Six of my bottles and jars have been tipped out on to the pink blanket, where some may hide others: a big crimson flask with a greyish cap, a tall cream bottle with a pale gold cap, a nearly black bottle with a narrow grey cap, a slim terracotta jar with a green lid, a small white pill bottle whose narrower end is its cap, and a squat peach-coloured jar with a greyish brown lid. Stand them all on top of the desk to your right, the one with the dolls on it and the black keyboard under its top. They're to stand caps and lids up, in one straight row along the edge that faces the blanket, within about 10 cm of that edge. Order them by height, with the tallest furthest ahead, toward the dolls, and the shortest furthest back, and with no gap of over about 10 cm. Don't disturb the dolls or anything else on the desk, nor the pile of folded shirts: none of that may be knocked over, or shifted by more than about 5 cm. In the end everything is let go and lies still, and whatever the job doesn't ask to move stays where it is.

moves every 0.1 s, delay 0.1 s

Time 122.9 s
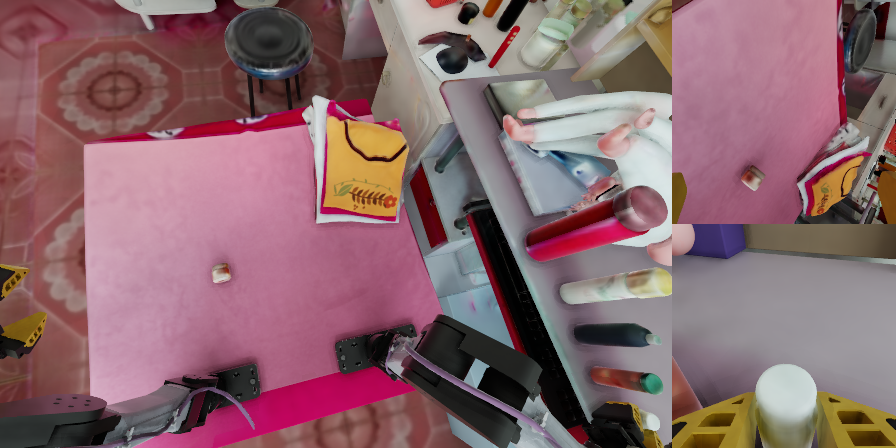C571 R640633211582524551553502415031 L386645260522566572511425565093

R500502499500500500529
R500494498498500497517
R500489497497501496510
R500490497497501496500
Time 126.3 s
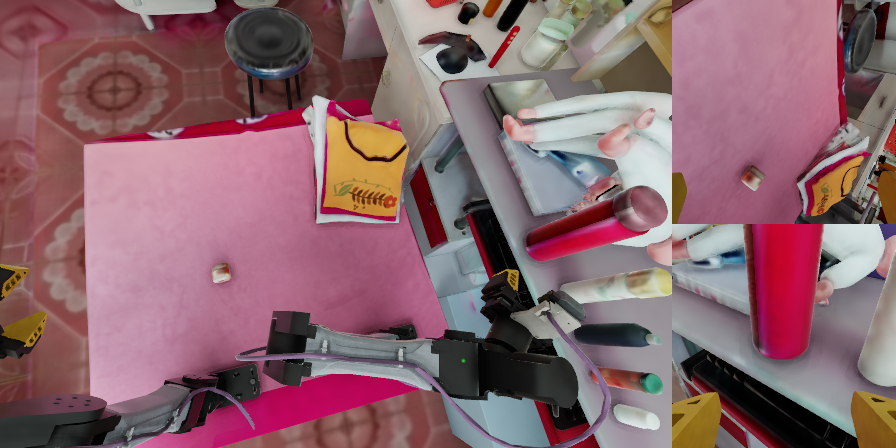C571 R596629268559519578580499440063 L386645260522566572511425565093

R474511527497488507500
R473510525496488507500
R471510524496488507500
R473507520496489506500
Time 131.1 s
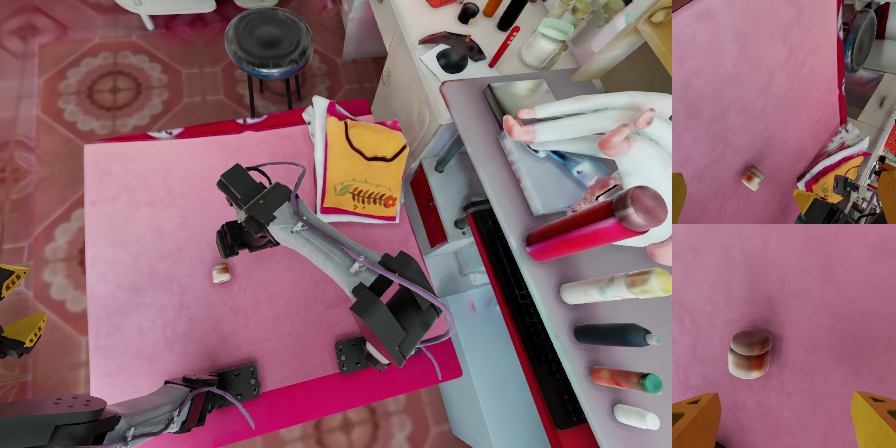C571 R461673288461592488584540536063 L386645260522566572511425565093

R485503489486500489500
R488502490487500490500
R491501489487500491500
R495499489489500493500
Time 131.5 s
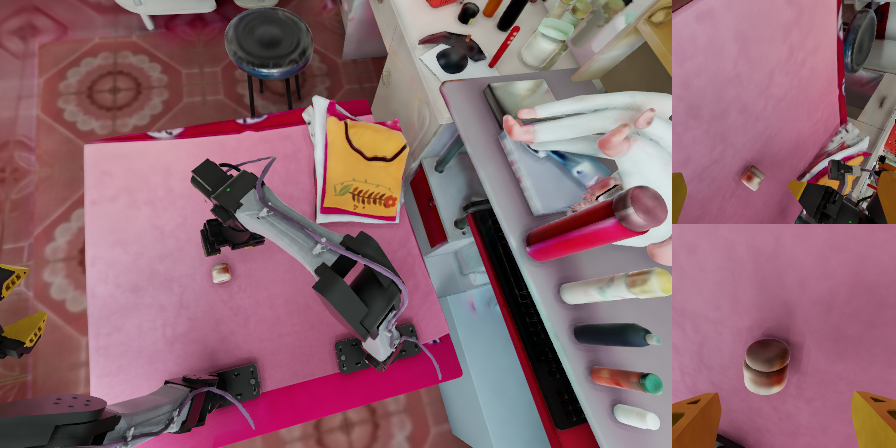C571 R456676287470593480588535532063 L386645260522566572511425565093

R496498489489500493500
R495498489488500493500
R493499489487500492500
R495499488488500493500
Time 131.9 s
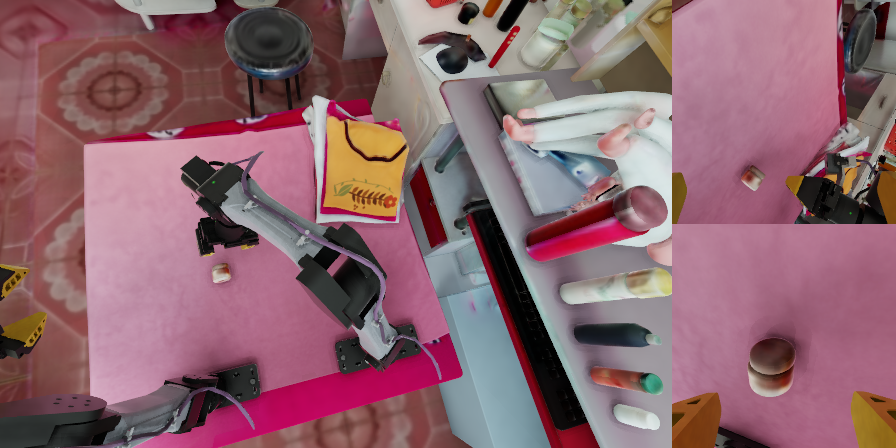C571 R453677287476593474590531529063 L386645260522566572511425565093

R498499487487500492500
R499498487486500491500
R499497489488500493500
R502497488490500495500
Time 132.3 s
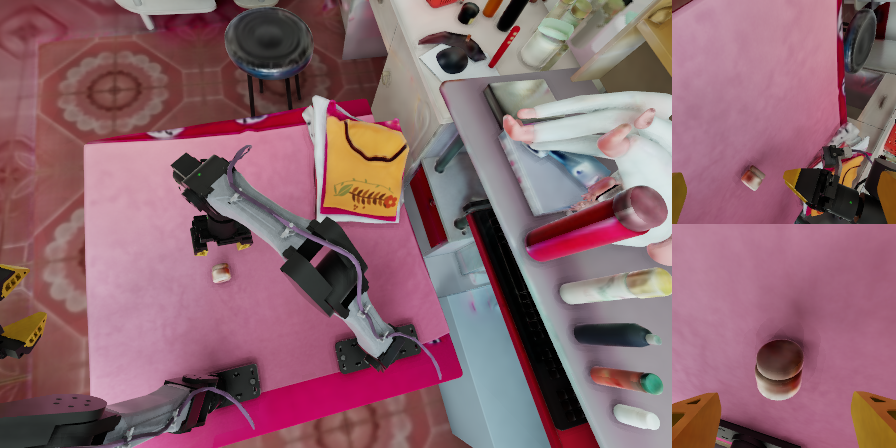C571 R451678287481593468592528526063 L386645260522566572511425565093

R505495486492500496500
R503494488493500498500
R501495490494500499500
R501495491495499499500
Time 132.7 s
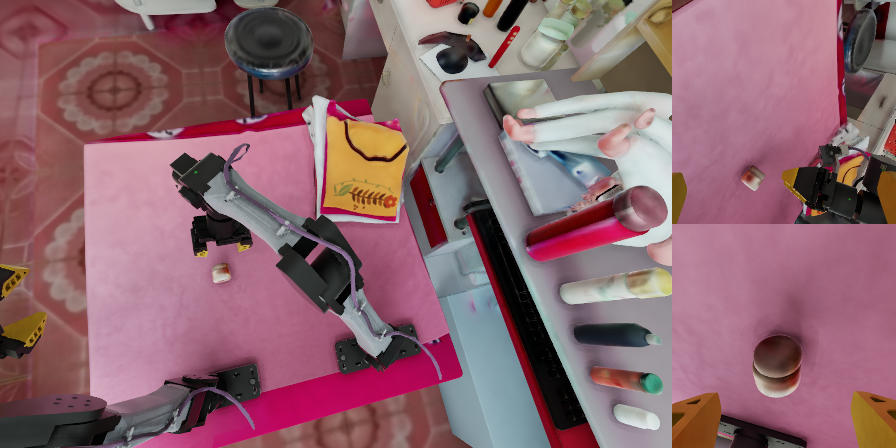C571 R452678286483592465593526525063 L386645260522566572511425565093

R500495492496499499500
R500497495497499500500
R501500496
R501502499
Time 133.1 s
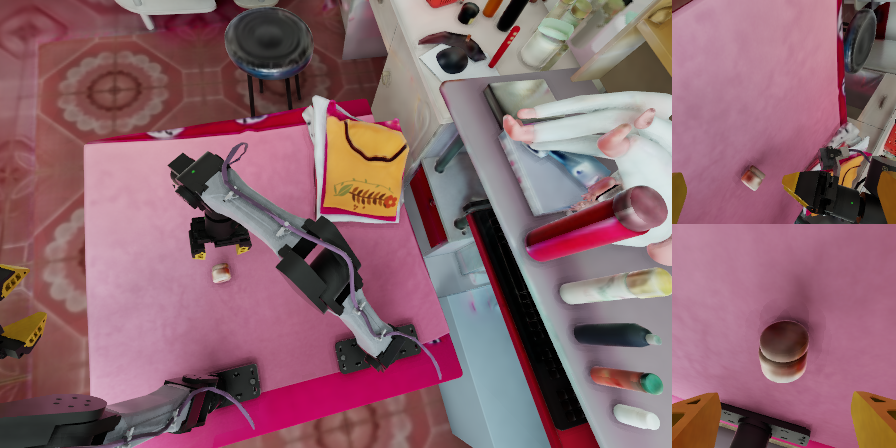C571 R452676284484591461593527524063 L386645260522566572511425565093

R501502500
R501502501
hold
hold
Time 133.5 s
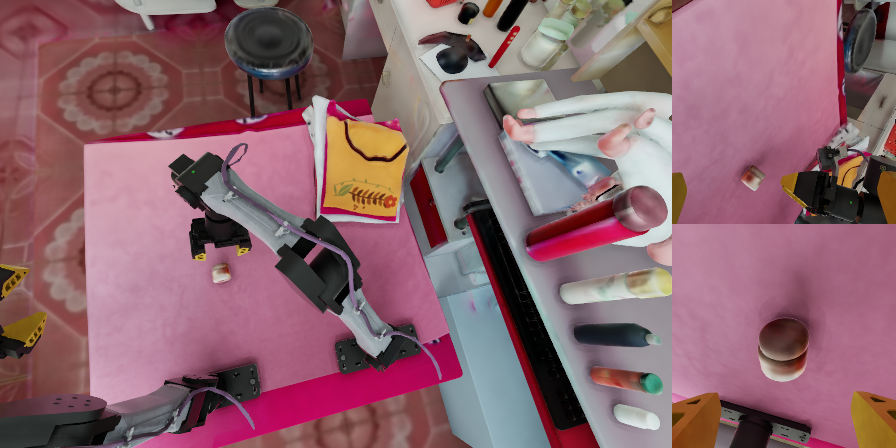C571 R453677283484590460593527524063 L386645260522566572511425565093

hold
R497513495499500500500
R494523491
R493525490
R491526490499500500500
R489523493
R490522494
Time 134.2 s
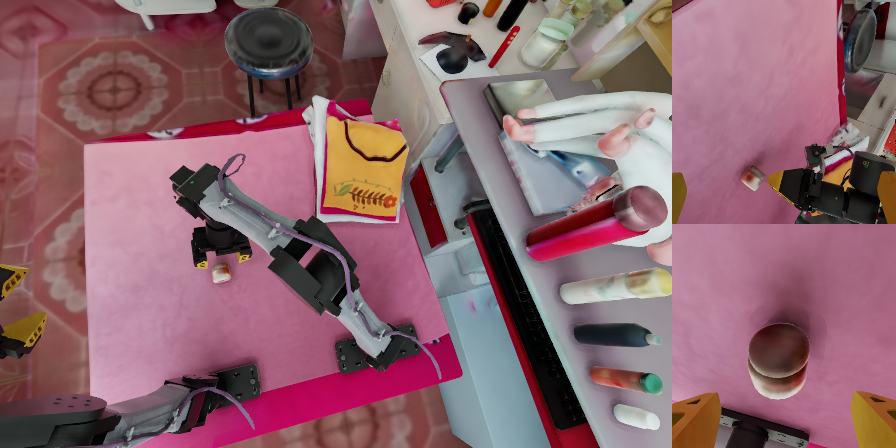C571 R452684279487590458593526525063 L386645260522566572511425565093

R492521494
R492517496
R492514497
R493513498
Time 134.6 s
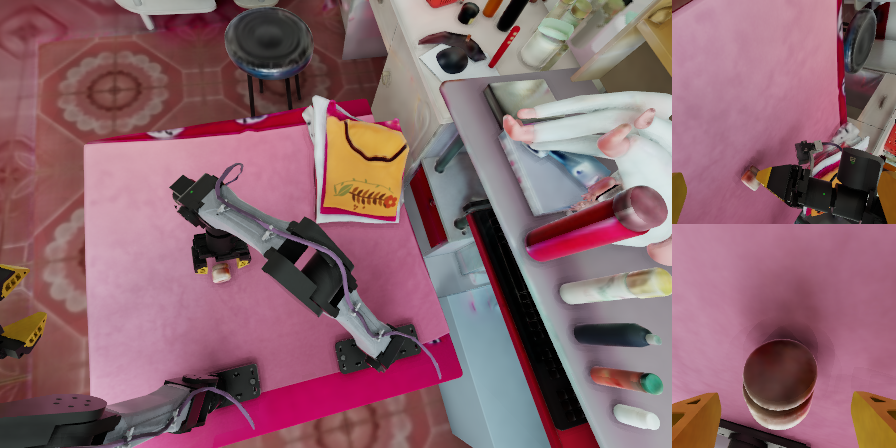C571 R451688278486590458593526525063 L386645260522566572511425565093

R494514496
R495514496
R494514496
R494511497
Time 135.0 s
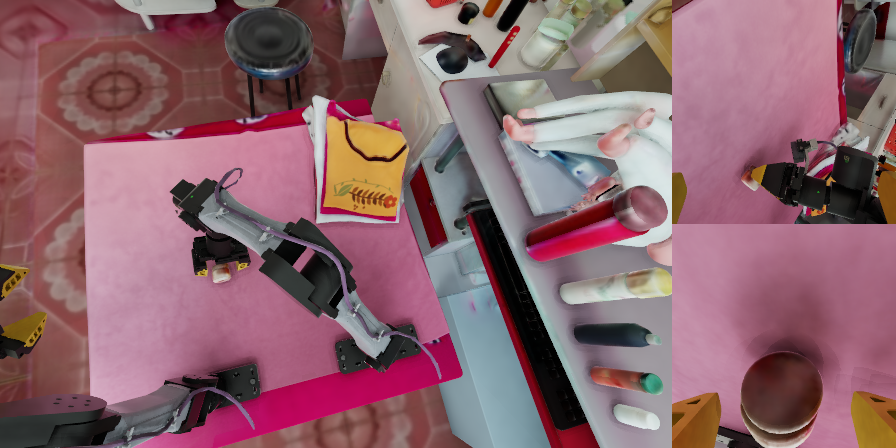C571 R450690277486590458593526525063 L386645260522566572511425565093

R495509498
R496507499
R497506499
R497506499
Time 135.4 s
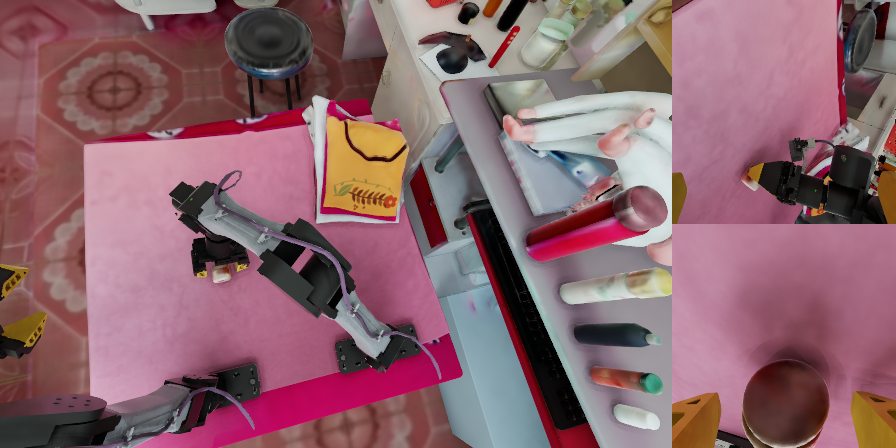C571 R450691277486590459593526525063 L386645260522566572511425565093

R498505499
R498503499
R499502499
R499502500
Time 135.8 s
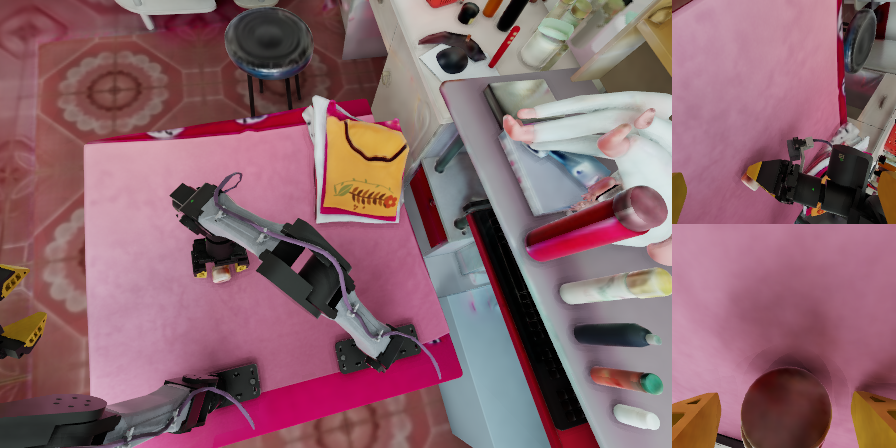C571 R449692276485590459594526524063 L386645260522566572511425565093

R499502499
R499502499500499501460
R499502500500499501460
R499500500500499501460
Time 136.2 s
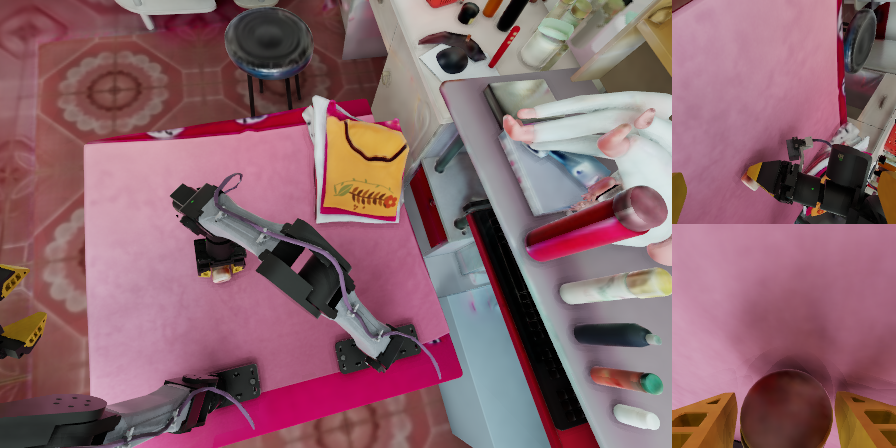C571 R449692276485590459594526523040 L386645260522566572511425565093

R499500500501500500461
R500500500501500500461
R500500500500500500461
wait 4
R500490500
R500480500
R507468503501501499490
R515456505501503498490
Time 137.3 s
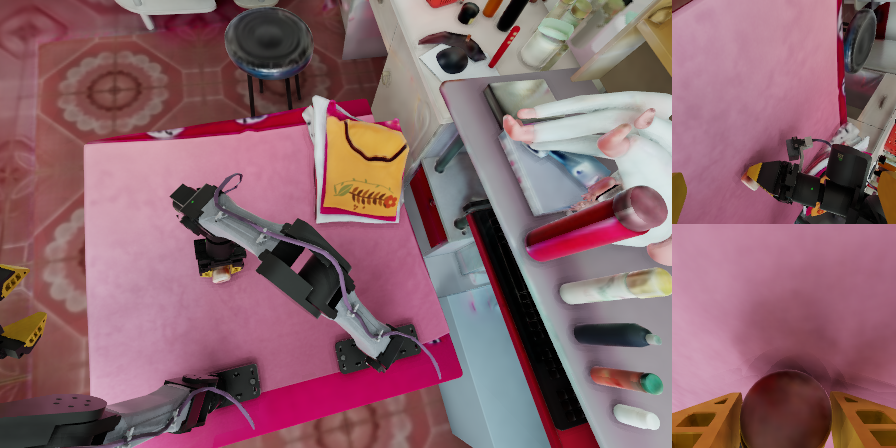C571 R449692276485590459594526523040 L386645260522566572511425565093

R533446511502506496490
R548437516504509495490
R542444516505508496490
R547454512505508494490
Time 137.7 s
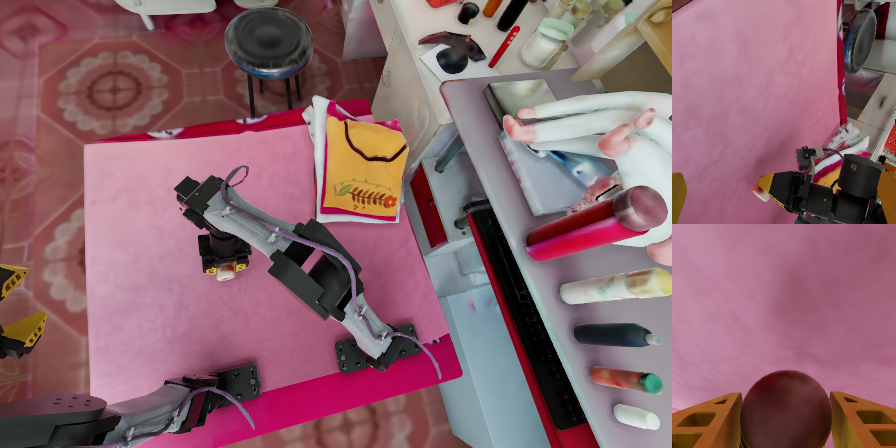C571 R457681279484590460595525518040 L386645260522566572511425565093

R548466507503507492490
R555469504503507490490
R545469505503506492490
R547467507505507493490
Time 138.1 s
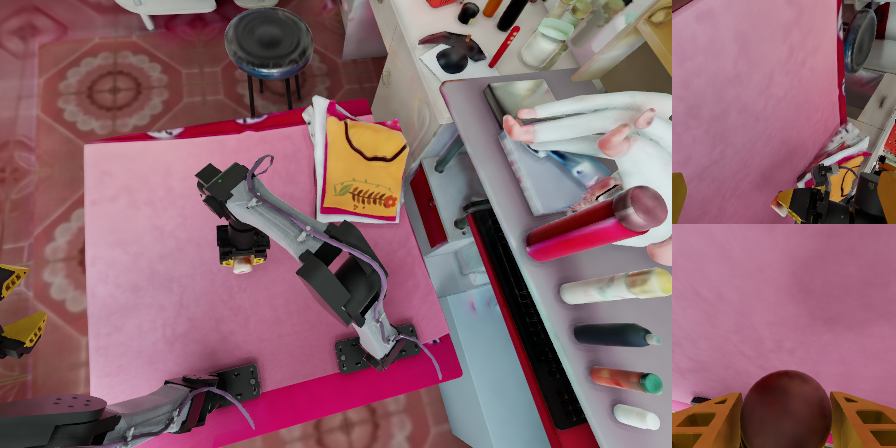C571 R467676281486591462597520512040 L386645260522566572511425565093

R549468504505507493490
R557469502504508492490
R548471502504506493490
R549473501504506493490
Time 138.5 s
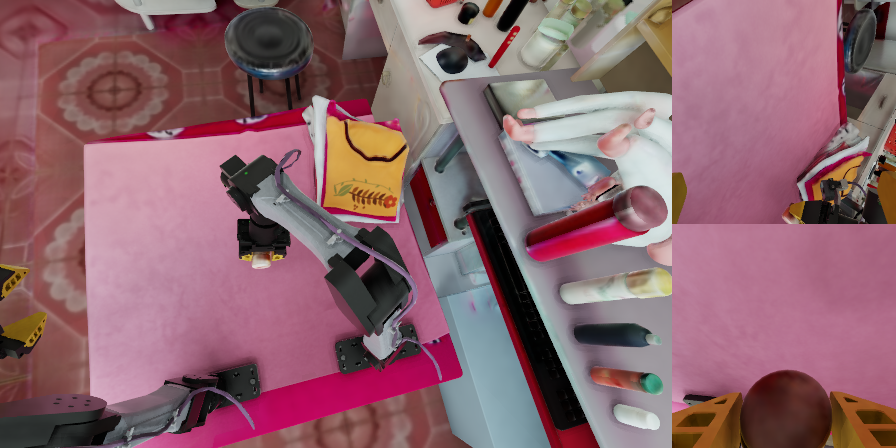C571 R478671282486593465599516505040 L386645260522566572511425565093

R551475498504506492490
R558475495504507491490
R549475497504505492490
R549476495505504493490
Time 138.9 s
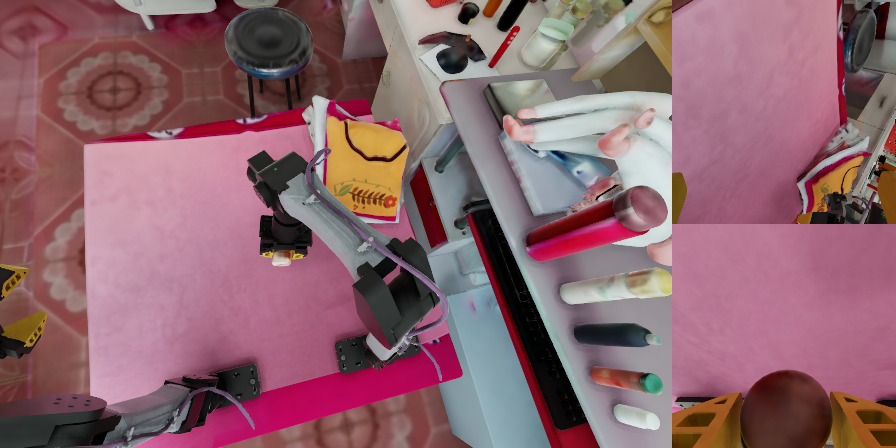C571 R490667283488594468599512497040 L386645260522566572511425565093

R551478492504504492490
R559479490504506491490
R550479492504504492490
R549480490504504492490
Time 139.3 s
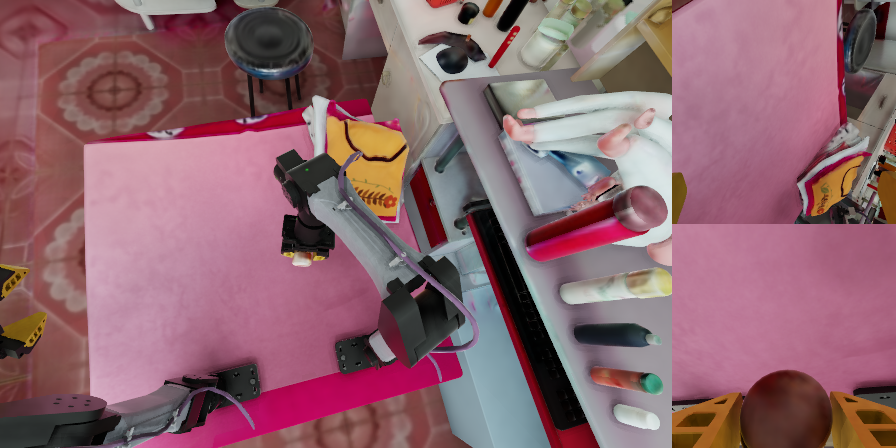C571 R501665282489595472599508490040 L386645260522566572511425565093

R551482487504503492490
R558482484504505491490
R550483486504503492490
R549483485505503491490
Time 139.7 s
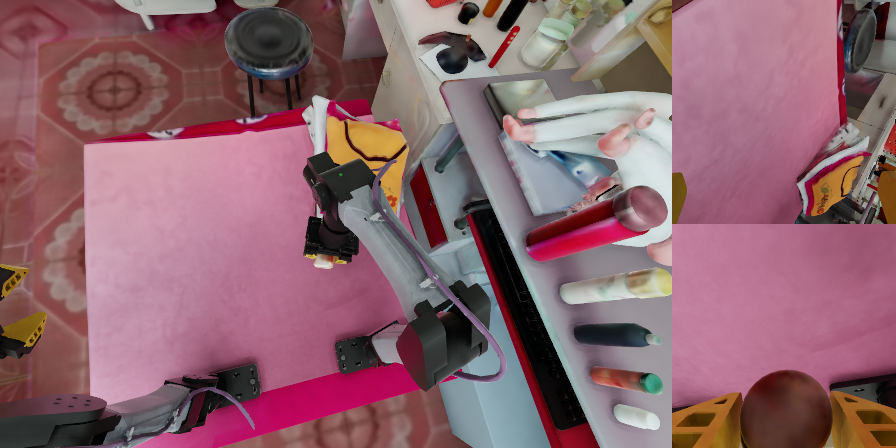C571 R513662280490597476598506483040 L386645260522566572511425565093

R550485483504503490490
R557485480505505490490
R548485482504503491490
R548485481505502490490
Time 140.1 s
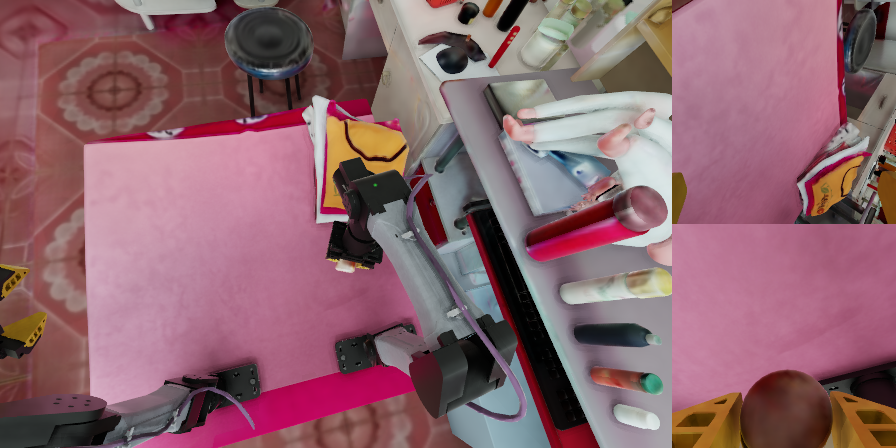C571 R524660278492598482597503476040 L386645260522566572511425565093

R549486480505502489490
R556486477505504488490
R547486479504502489490
R546485478504501489490
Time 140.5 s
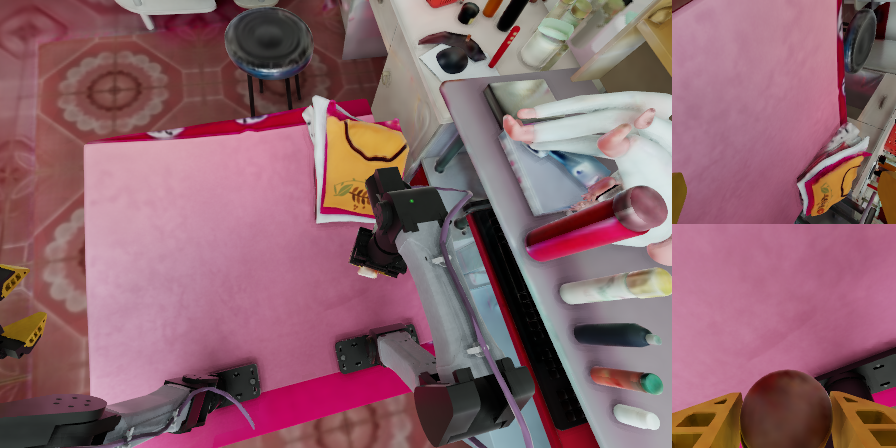C571 R536658275496599489595500469040 L386645260522566572511425565093

R547485476504501488490
R553484473506504487490
R543485475504502488490
R541484474503501487490
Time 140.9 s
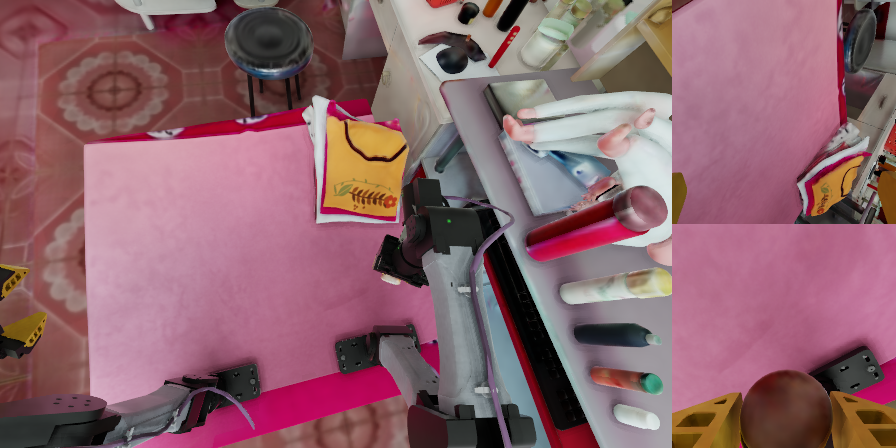C571 R548656271502600497592497462040 L386645260522566572511425565093

R542484473503501486490
R548482470504504485490
R539484472503502486490
R536482471502501485490
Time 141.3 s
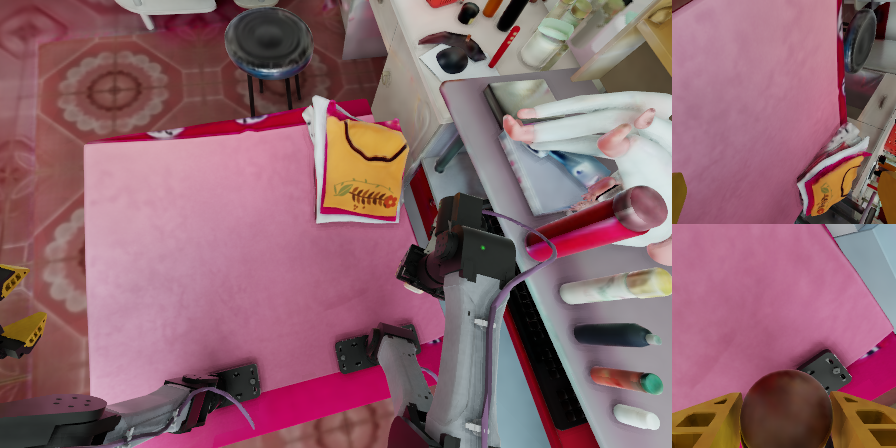C571 R560653267510599503589492454040 L386645260522566572511425565093

R537481470501502485490
R540479468502505485490
R541476466502505483490
R539473467503504482490
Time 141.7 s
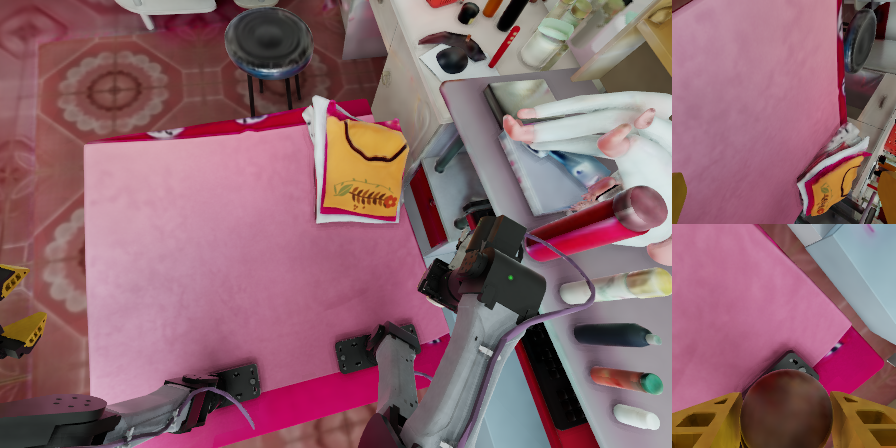C571 R569650259518598503584487447040 L386645260522566572511425565093

R534472472503502482490
R535469473504503481490
R537466474504503480490
R533468478504503481490
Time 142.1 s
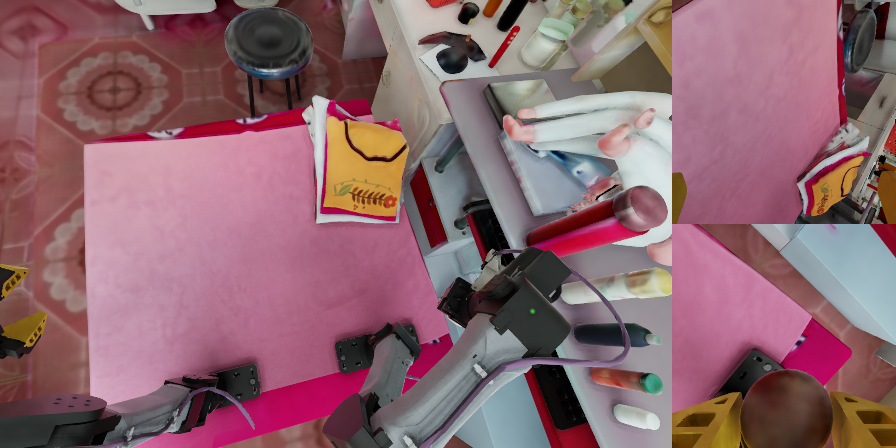C571 R578647250526596503577481439040 L386645260522566572511425565093

R532466478504501480490
R532465478505501480490
R530465479505502480490
R531463479504501478490
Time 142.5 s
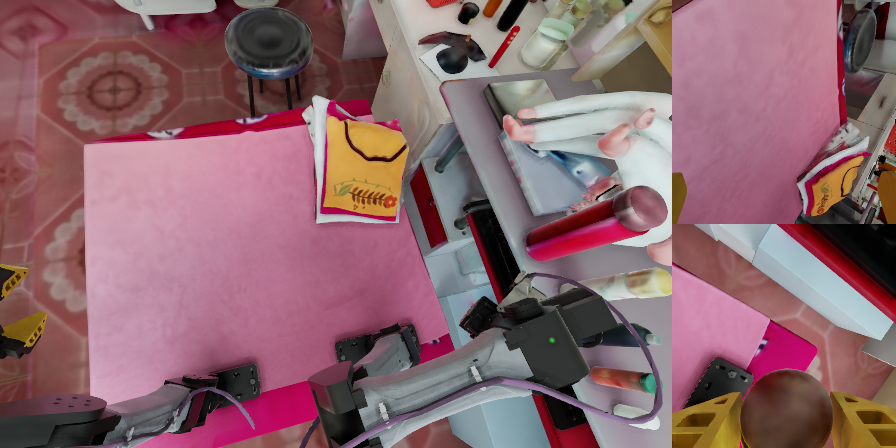C571 R586643241535594502568476431040 L386645260522566572511425565093

R532461478503500477490
R532460476502501477490
R534457474501501475490
R534457473500500475490
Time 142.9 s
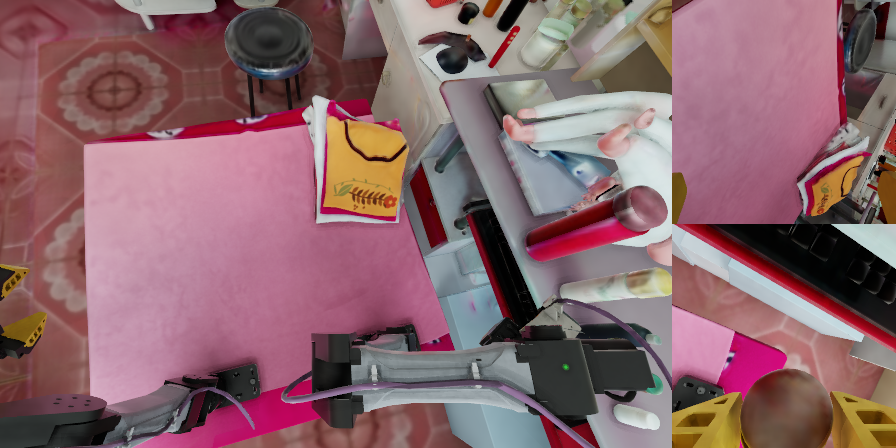C571 R593638234546589503561472426040 L386645260522566572511425565093

R535455469499501475490
R529459478498498478490
R529458478497498478490
R529457475497499477490
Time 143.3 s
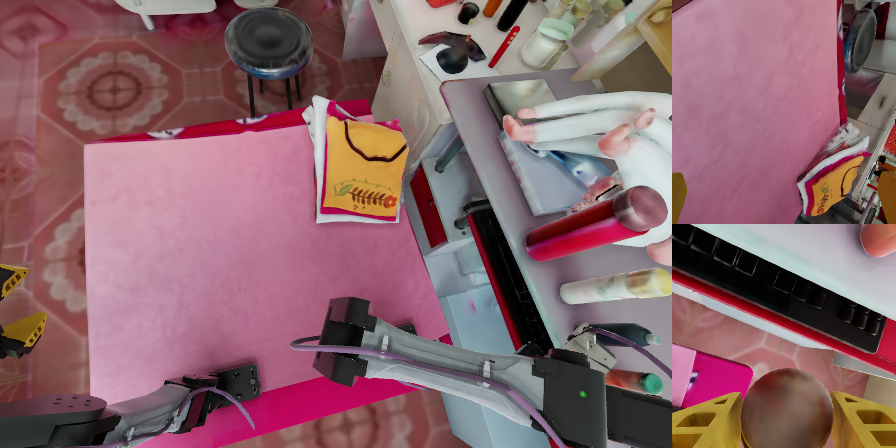C571 R601634224556583504553468421040 L386645260522566572511425565093

R531452467497502475490
R527454473496500477490
R528455474497499477490
R529454473499500476490
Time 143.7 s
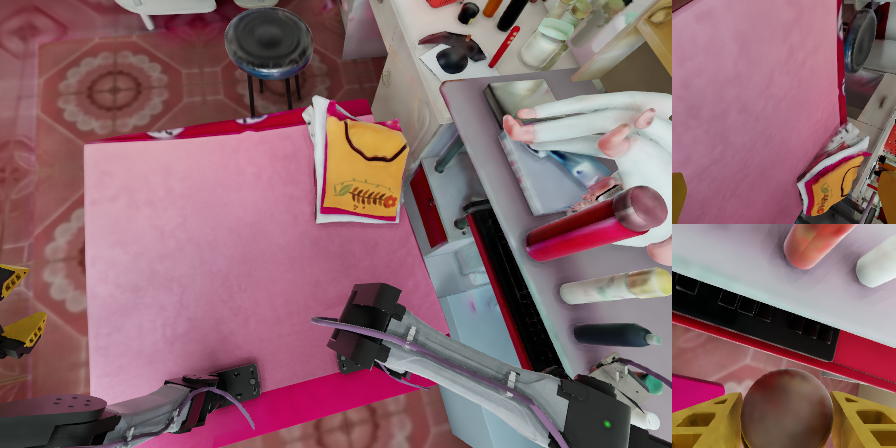C571 R607630216564577503546465418040 L386645260522566572511425565093

R532452467500502475490
R527454474498500478490
R529454475500500478490
R531454474502500477490
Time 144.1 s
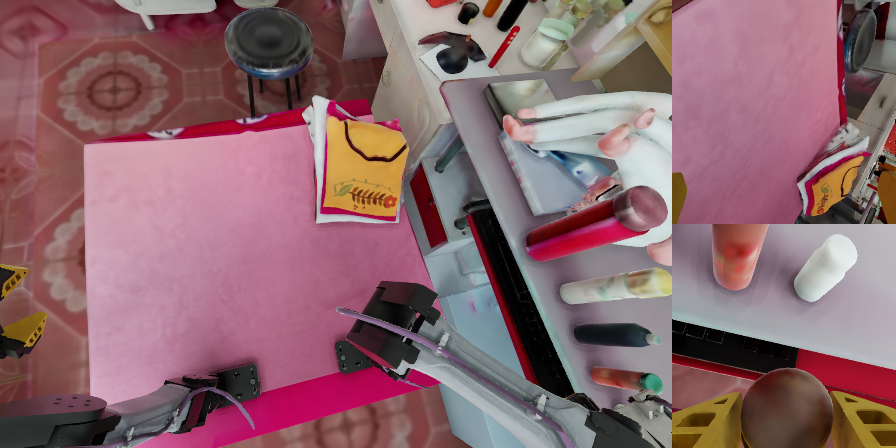C571 R615627208572570505538466414040 L386645260522566572511425565093

R534455470504501477490
R538458470509501477490
R541459472512501477490
R533460479509500479490
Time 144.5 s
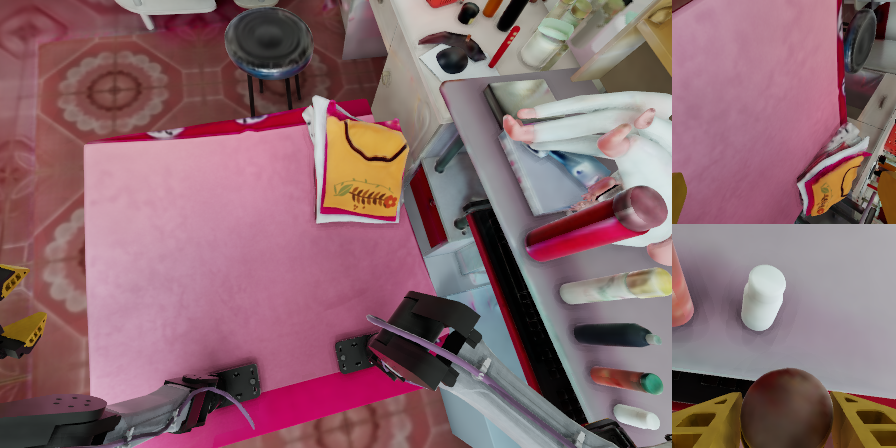C571 R625626199579560511532475409040 L386645260522566572511425565093

R534464483512499481490
R536467484514499481490
R539477484517498483490
R537486485517498485490
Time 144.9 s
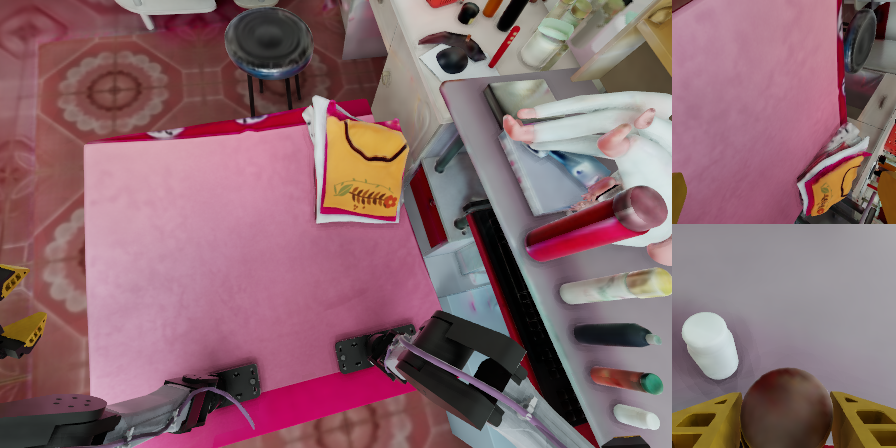C571 R636628195583551522531491405040 L386645260522566572511425565093

R528484488513498486490
R520486492508498487490
R513489495504498488490
R509494497502499490490
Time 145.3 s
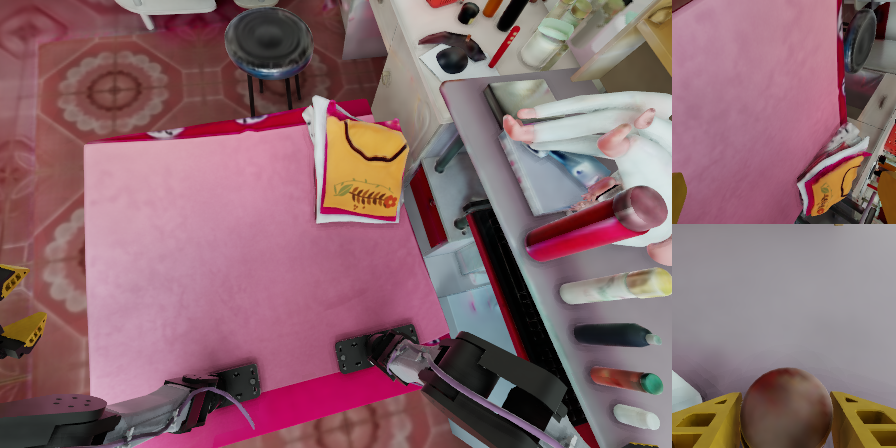C571 R643631193585543529531503405040 L386645260522566572511425565093

R507494496501499491490
R506492496499499492490
R504493495499500493490
R503496495499500494490
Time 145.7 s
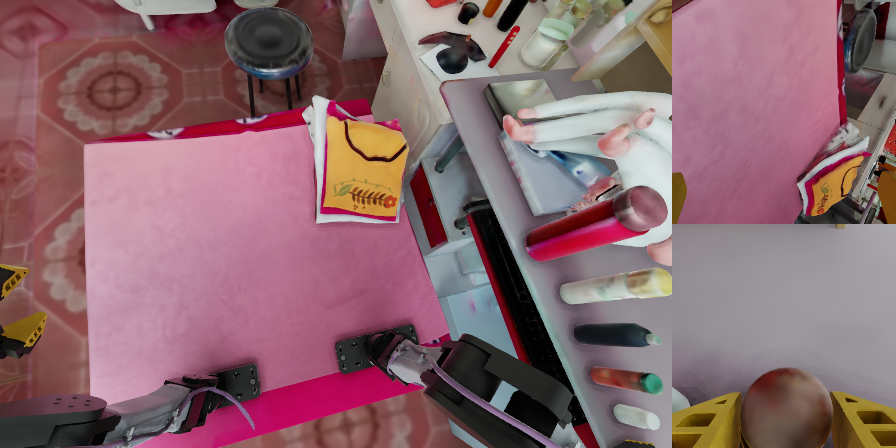C571 R645634193587539531532504405040 L386645260522566572511425565093

R502499495499501495490
R501499495499501497490
R500502495
R499505494
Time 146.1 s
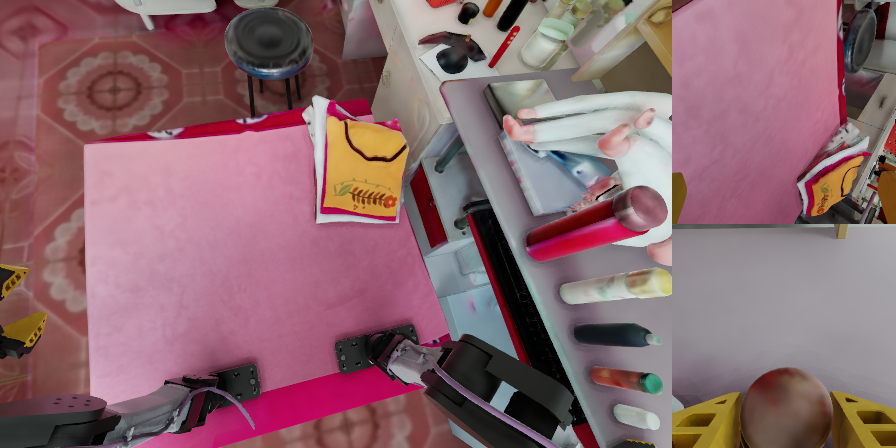C571 R645634193588535532533502406040 L386645260522566572511425565093

R499507494
R498507494
R498506494500503501490
R498507494500503502490
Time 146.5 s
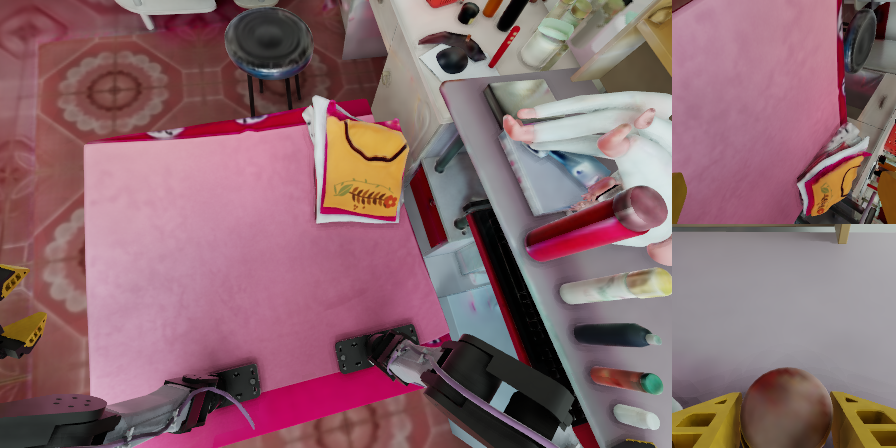C571 R646633193588534533534501406040 L386645260522566572511425565093

R498507494500503502490
R497507494500503503490
R497507494500503503490
R498507494500503503490
R498507496500503503490
R498506496500502503490
R499504498500501501514
R500502500500500500500
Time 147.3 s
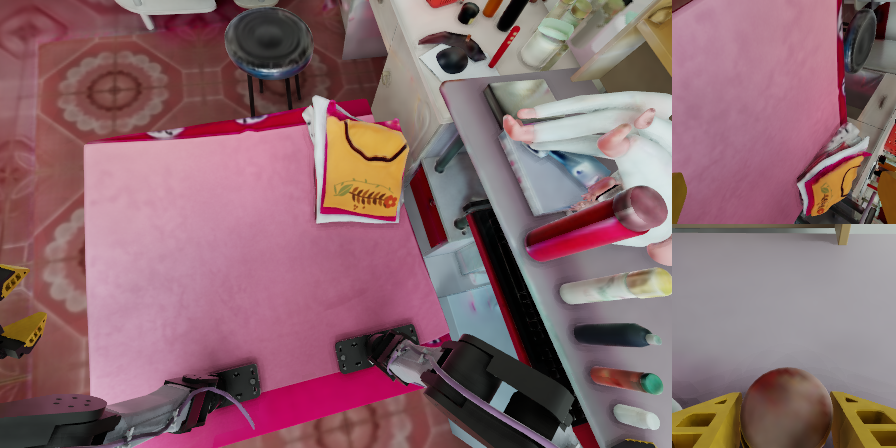C571 R646634193588534533534501406040 L386645260522566572511425565093

R500503500500500500527
R501494499499500498515
R501490499498500498508
R501491499
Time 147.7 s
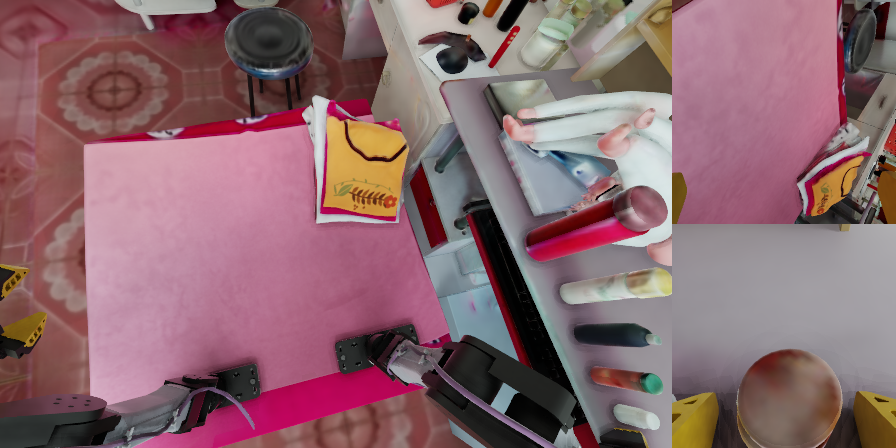C571 R645637193588535533534503406066 L386645260522566572511425565093

R501491499
R501490499
R497489497499504498500
R493488496499509498500
R487485495499515498500
R481483495499520498500
R478478496499524498500
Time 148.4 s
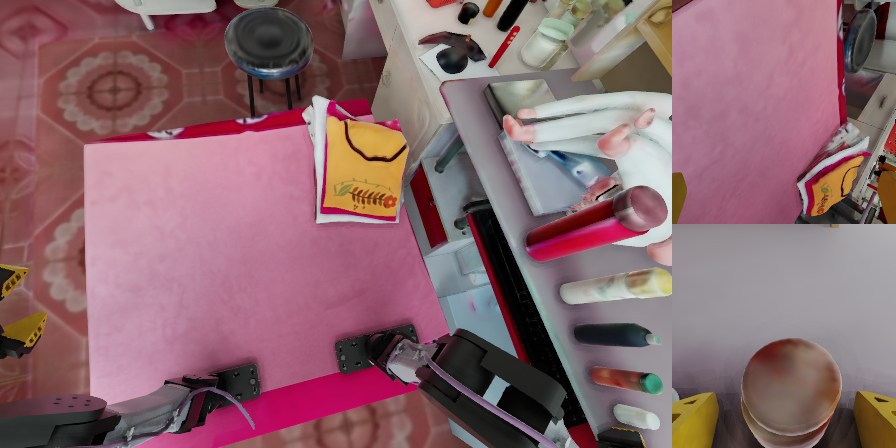C571 R642637193590537524524504403066 L386645260522566572511425565093

R477473497499526497500
R474464496498528497500
R472456496498528497500
R475460497496523498500
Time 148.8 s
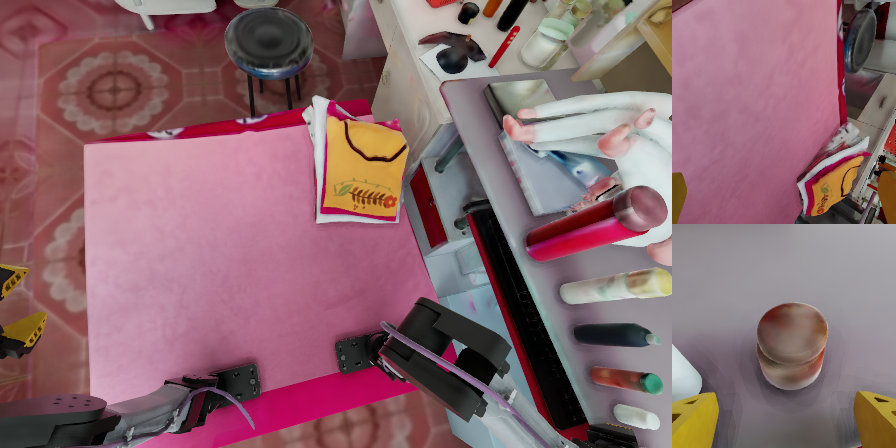C571 R633630193592539497496503400066 L386645260522566572511425565093

R478472497496518500500
R483482497496513502500
R487484497495510502500
R488480499494507500500
